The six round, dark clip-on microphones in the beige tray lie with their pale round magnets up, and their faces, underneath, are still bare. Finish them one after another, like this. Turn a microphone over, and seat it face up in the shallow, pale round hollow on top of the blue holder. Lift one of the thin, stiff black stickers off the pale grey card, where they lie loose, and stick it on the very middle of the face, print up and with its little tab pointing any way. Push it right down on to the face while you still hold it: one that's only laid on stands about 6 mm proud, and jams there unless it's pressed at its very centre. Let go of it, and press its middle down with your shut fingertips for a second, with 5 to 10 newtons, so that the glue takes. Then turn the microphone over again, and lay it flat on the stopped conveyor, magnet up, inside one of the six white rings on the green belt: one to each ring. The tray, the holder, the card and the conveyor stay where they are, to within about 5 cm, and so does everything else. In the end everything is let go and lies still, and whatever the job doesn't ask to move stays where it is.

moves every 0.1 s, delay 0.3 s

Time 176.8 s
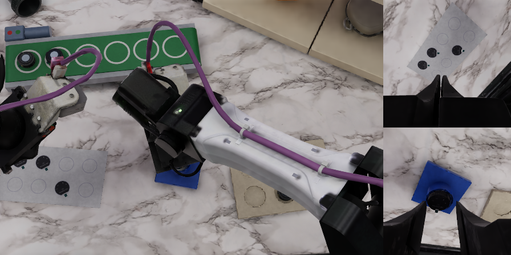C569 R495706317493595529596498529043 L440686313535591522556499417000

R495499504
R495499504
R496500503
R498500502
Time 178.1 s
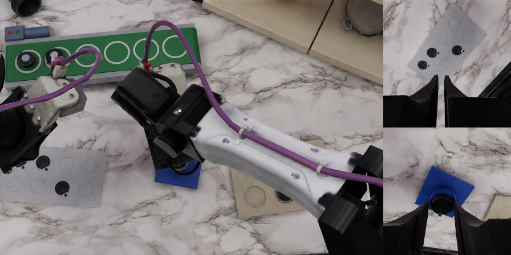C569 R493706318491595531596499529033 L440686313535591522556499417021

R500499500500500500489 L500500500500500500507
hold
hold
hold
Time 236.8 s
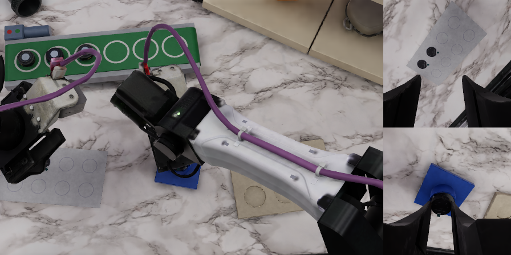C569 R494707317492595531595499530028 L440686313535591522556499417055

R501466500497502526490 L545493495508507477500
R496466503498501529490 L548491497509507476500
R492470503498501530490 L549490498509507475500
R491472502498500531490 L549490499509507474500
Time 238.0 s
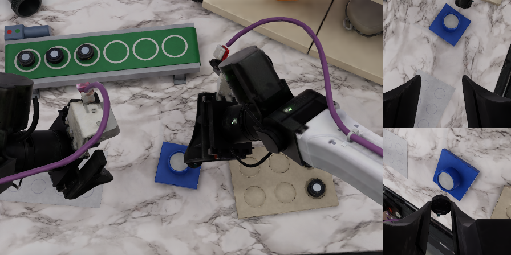C569 R501697315440578517580558517028 L469686310574561527540492409055

R495464502499501534490 L547479502512509473500
R496464503500500534490 L546481501511509474500
R498463503500500534490 L545480501511509474500
R499463503501500534490 L544478501512509474500
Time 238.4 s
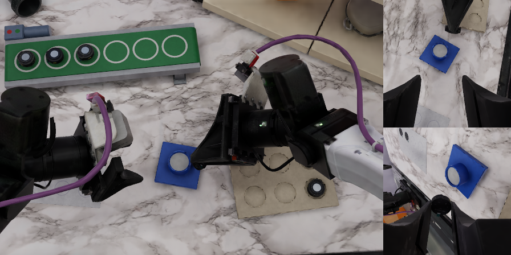C569 R503696314422561516562578508028 L480686310586543526532492406055

R496466504502499527490 L532476501512507478500
R497470503502498526490 L528474500512506480500
R499474503501498525490 L524473500512506481500
R501480501500498521490 L520477498510505484500
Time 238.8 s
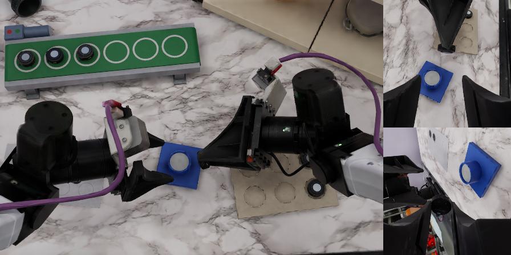C569 R505692313409539517539592502028 L492687310594526522525491404055

R504480501499499522490 L518484496508505486500
R504476501501500524490 L515483495507505487500
R503478501502500521490 L512484496507504489500
R502480501503499515490 L510486496505503492500
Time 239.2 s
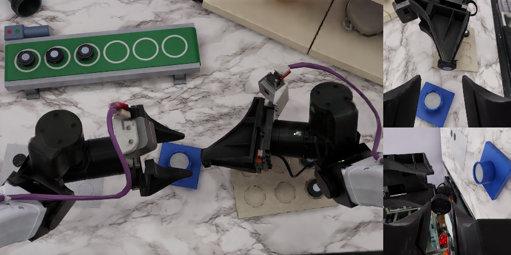C569 R506690313404521517521598498028 L499685312597512520521495402055

R499477503505499510490 L510485496505503494500
R498478503506499507490 L511486496504502495500
R498485504504499504490 L510489498503501496500
R499490504503499503490 L510489501503500496500
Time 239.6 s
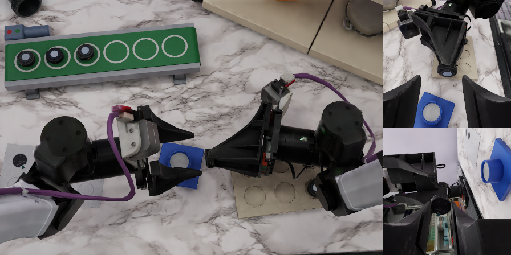C569 R507688313402507518506600494028 L502684312598505518518497402055

R499493504 L511488504503500496500
R499495504 L509487505504499496500
R499497505 L507487505504499496500
R499499504 L504487504503499496500
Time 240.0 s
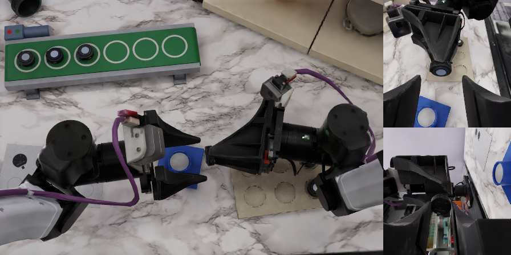C569 R507685313402502517502600497028 L505684310599505515516496401055

R499501503 L503487504504499496500
R500503501 L503487504503499496500
R500503501 L503487504504499496500
R500502501 L503489503503499497500
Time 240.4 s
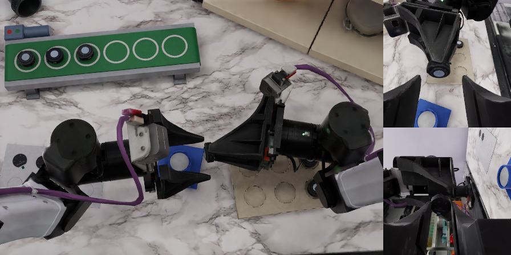C569 R507683313401500517500600499028 L506684310599505515516497401055

L503492502502500498500
L502495501
L501497500
hold
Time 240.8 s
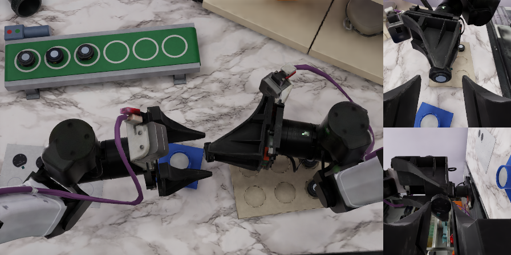C569 R507684314401501517500600498028 L506682311599502516516499401055

hold
hold
L499500499500500500460
L499500499500500500460
L499500499500500500460
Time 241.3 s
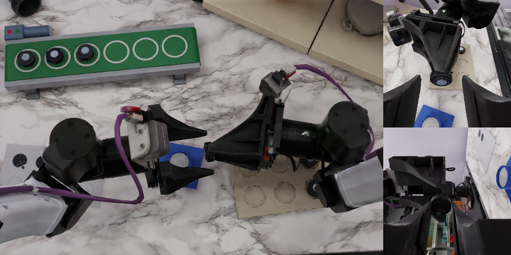C569 R507683314401500517500600499028 L507681311599501516516499401055

L499500499500500500471
L499500499500500500471
L499500499500500500471
hold
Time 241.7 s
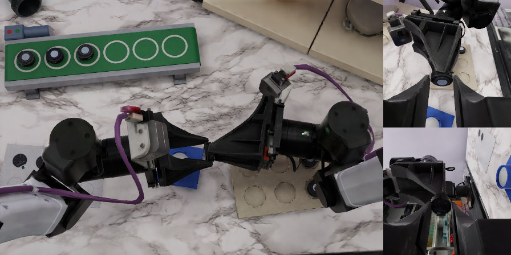C569 R507684314401501517500600498028 L507681312599501516516499401030

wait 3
R500501499499500500516
R500501499499500500516
R500501499500500500514
L499502499
L500504499
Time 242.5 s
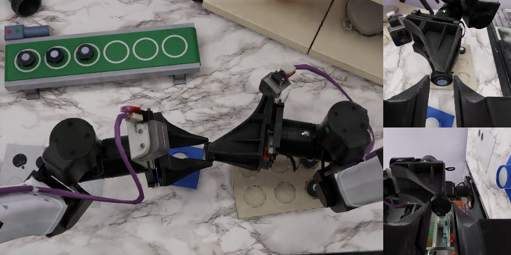C569 R507684314401501517500600498036 L507681312599501516516499401030

L500503499
L500502500
R505499500 L500502500
R509499501 L500502500
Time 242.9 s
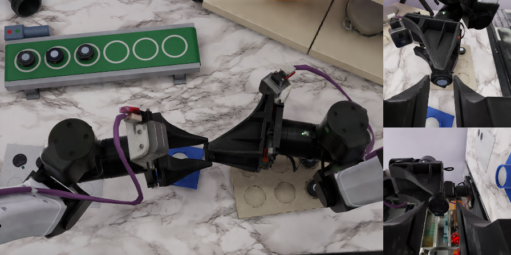C569 R507684314401501517501600497043 L507680311599501516516499401030

R520500502502499495500 L495503503
R528500502504498490500 L490503507499499502490
R534499501506496483500 L483504516495495507490
R535496499508493479500 L478505524492492513490
R533500497508491476500 L476504529489490518490
R533509492504490473500 L477503533489489520490
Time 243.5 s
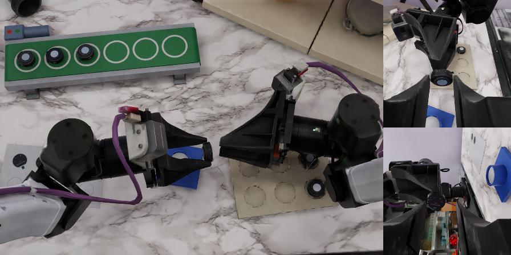C569 R513685317402506519506600498043 L506681312598501517517499402030

R534516487501490470500 L477509535486488523490
R537514485502490468500 L474519534484486525490
R538509485505490467500 L472522534482486526490
R539506484507490466500 L471520533483486526490
